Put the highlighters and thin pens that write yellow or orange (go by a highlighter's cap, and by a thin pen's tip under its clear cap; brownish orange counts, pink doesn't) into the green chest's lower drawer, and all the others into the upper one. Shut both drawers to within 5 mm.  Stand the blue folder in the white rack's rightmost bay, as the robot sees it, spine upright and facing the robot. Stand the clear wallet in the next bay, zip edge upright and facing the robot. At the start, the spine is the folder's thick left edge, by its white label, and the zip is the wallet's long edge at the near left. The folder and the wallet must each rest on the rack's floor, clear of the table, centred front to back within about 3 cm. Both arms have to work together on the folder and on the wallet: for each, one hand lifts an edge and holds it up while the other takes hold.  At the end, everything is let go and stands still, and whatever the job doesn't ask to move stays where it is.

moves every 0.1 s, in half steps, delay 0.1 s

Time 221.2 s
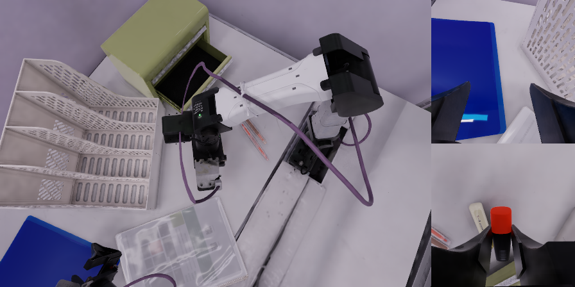C575 R497665293495597477401493492026 L419658215416519551550488586087

R516444646520566515490
R509452649517562515490
R498454646518558517490
R483454649518556519490
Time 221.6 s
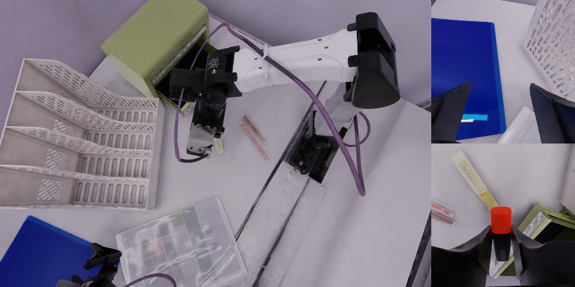C575 R499658313483598486403486521026 L419658215416519551550488586087

R468448652518554524490
R459452653520554525490
R457464657518554524490
R462488637516548520490
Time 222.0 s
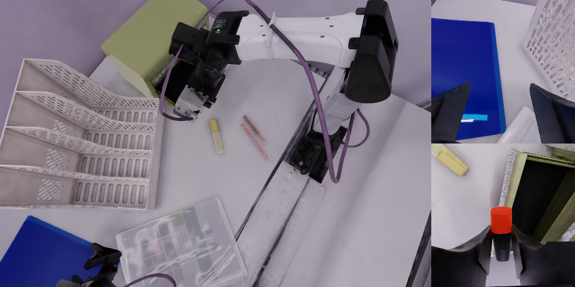C575 R496651334472596497413476544026 L419658215416519551550488586087

R464502618515542519490
R470524581513530513490
R470540559512520511490
R470548545512512511490
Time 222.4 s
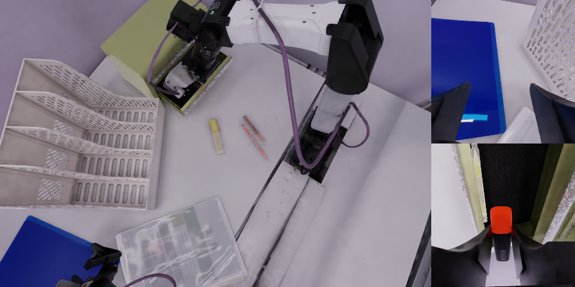C575 R492654348469595505423472557026 L419658215416519551550488586087

R474554540509510510490
R482558534509510506490
R485554532508510504490
R489544529509510506490
